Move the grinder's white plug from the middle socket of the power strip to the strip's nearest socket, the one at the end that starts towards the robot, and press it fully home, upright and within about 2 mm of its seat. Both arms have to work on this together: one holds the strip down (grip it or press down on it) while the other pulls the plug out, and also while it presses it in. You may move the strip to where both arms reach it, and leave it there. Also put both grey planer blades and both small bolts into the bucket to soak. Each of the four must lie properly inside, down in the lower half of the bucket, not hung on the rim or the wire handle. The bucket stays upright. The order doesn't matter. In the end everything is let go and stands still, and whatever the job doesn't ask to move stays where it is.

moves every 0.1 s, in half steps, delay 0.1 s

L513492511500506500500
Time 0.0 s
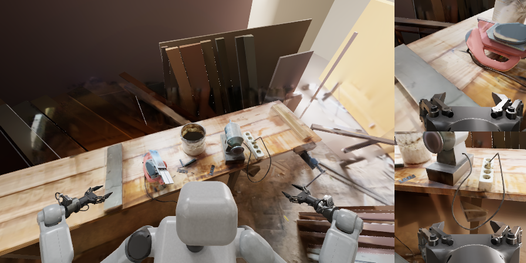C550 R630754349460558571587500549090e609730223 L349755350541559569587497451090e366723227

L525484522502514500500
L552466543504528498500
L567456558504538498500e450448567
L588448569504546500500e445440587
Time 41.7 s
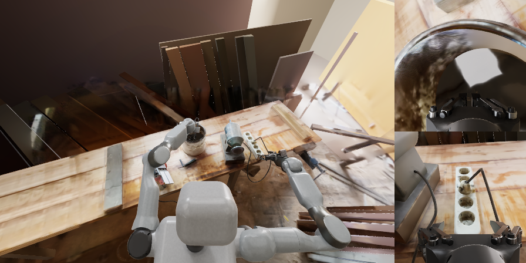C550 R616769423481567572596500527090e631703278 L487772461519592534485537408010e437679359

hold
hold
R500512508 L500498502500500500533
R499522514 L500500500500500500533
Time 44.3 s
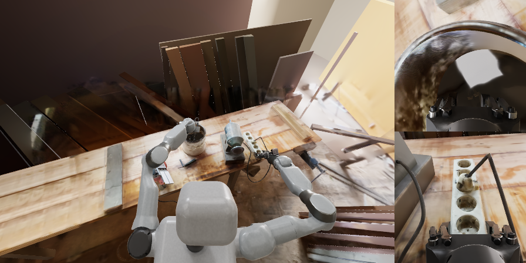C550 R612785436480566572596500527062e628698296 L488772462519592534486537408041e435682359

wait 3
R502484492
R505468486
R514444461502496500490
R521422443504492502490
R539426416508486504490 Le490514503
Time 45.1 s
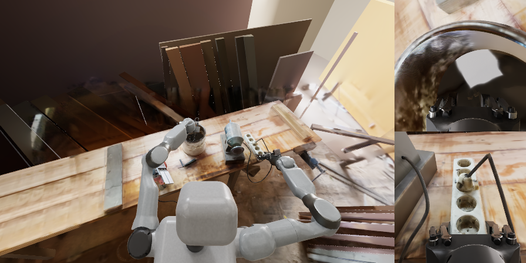C550 R614781429479569569596500529062e629699289 L488772462519592534486537408041e435682359

R552442397508482502490 Le488516503
R561462379506482504490 L504502498
R561464381506482504490
R553464381508480504490
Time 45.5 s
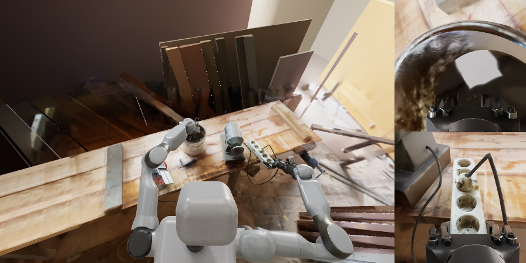C550 R623775406468569565590500544062e630708268 L488772461520592534486537408041e434684360

R549466379508478502490
R515470375506468502490
R485474375504460502490 Le490516503
R436478400502456502490 L498484498e484508501
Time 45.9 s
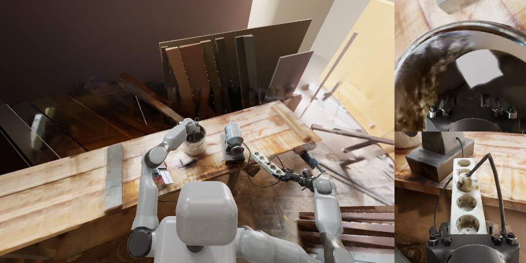C550 R628771380454567558578500562062e627715253 L487772462519592535486537408041e433684360

R402482424502454500490 L502466494
R371486452504452500490 L498426496504500498500
R364488470504456500490e504476502 L494396496506500496500
R357492481502462500490e507470510 L494370494508502496500
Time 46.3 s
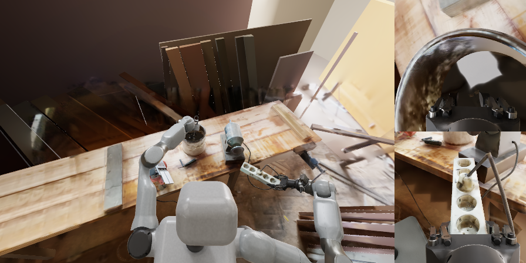C550 R609769366438567541555500583062e626715249 L487763461520592535487538408041e429681359

R352494487500464500490 L494362492508502496500
R352492493502470500490 L491360475510496493500e442442470
R352490499502474500490 L488366459511492489500e420444461
R351490507502480502490 L493410415511488481500
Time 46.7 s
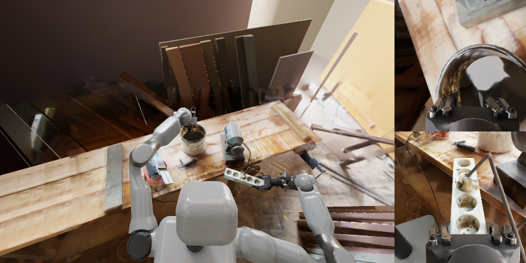C550 R581769364431567527536500593062e628711253 L485737457523589540491543410041e419669353

R351492513502486502490 L495448383516482475500
R355494519502490500490 L493496355510478475500
R352496523502490500490 L501512348506478474500
R356502532502486500490 L489530355497474480500
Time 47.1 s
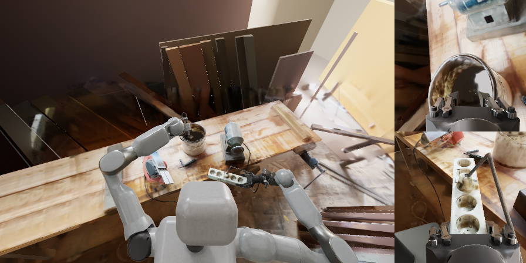C550 R554769368429567523531500595062e630708263 L483729436532579551517549414041e395662339

R356510534500480500490 L478544362493470482500e463430414
R360518538500476500490 L480558371485468483500
R361522542500474500490 L484568373477468485500
R363526546500474500490 L487580385469468484500e485494479
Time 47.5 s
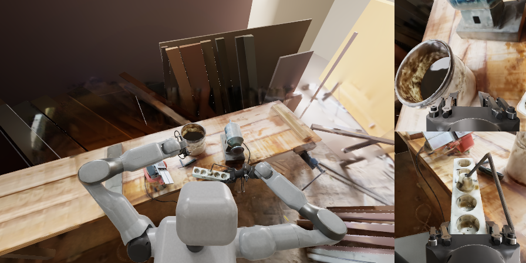C550 R528772376427566515520500598062e629701287 L479739409532579552545536418041e387651325

R363526546502474498490 L490586393465470486500e499490490
R377534541502476498490 L489584417465472490500
R392538536502478500490 L492578431466476492500
R431540522500486502490e453518577 L496558458474484494500e525484510
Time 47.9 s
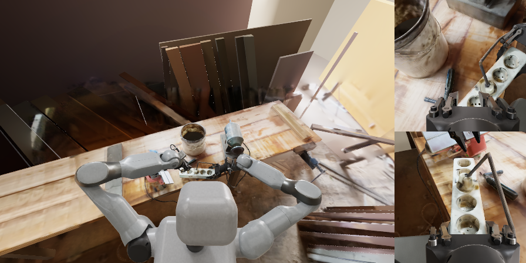C550 R503781386426567503504500600062e619697317 L477758387530589535568506427041e387650324

R461536510500494502490e474522541 L498540472482490497500e536470504
R484518503 L496512496494496500500
R492502502 L498500504
L502494508
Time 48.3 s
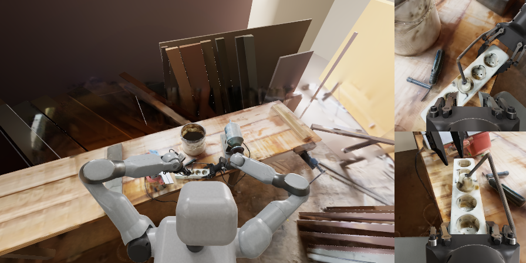C550 R498785387425566501502500600062e614699325 L477764382530591528571498430041e390648325

L502494506
L504494506
L504494506
L504494504
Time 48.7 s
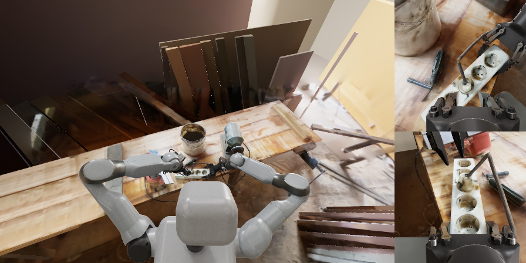C550 R498785387425566501502500600062e614699325 L476764383530591529571499430041e390648325

L502496502
hold
hold
hold
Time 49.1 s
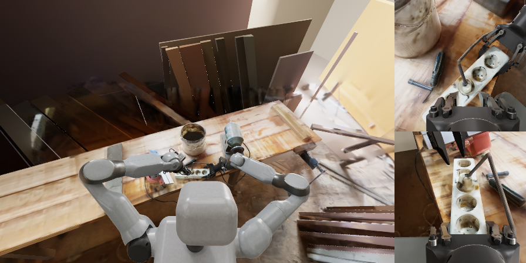C550 R498785387425566501502500600062e614699325 L477763383530591529571499429041e390648325

R498500502 L504512508
R500500504 L507526514
L513548519e544494531
L515558519e556494537
L505554516
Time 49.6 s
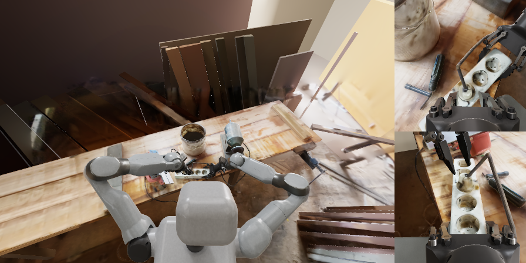C550 R498785387425566501501500600062e614699325 L479768386531590530570499429041e395648329

L505546510
L504526506
L498512502e516494505
L498504502e512490499
